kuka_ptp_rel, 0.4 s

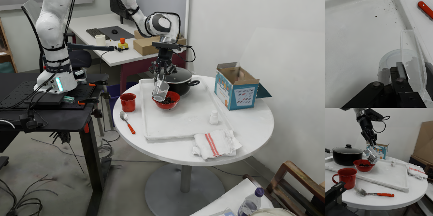R joints 17 27 -8 -116 -36 120 -44, 535 -30 203, -16 -58 -80, -98 21 4, 24. Camera 570 -1215 767, -2 85 -53, 100 3 1

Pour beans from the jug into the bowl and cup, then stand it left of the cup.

PTP_REL {A1 -1.41, A2 -9.03, A3 1.84, A4 -11.39, A5 2.36, A6 9.25, A7 -3.51}
GRIP(0.3)
